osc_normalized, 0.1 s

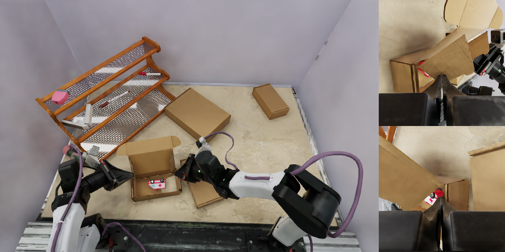R 231 47 63, 49 69 -53, 14 -66 -73, 0. L 202 223 103, 67 -61 -43, 11 -49 87, 0. Camera -89 -3 856, 56 1 -83, 3 -100 0

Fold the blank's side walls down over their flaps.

[-0.003, -0.001, -0.002, -0.005, -0.002, 0.000, 1.00, 0.000, 0.000, 0.000, 0.000, 0.000, 0.000, 1.00]
